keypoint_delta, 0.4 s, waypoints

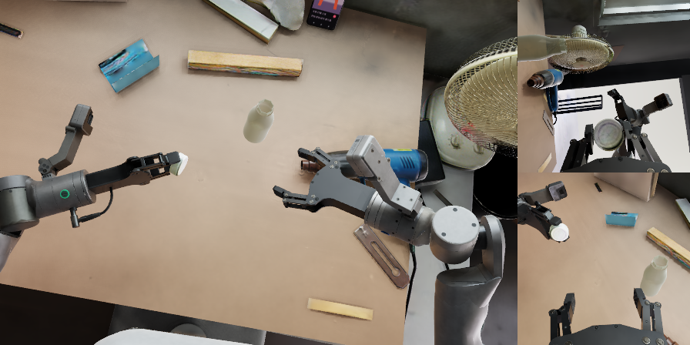R 161 675 184, -75 47 45, 55 7 84, 72. L -31 716 205, 95 -9 30, -8 -100 -2, 36. Camera 1127, 15 95 26, 99 -15 0

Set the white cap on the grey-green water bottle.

R462491502495495479480495488 L531497485492516515492442508
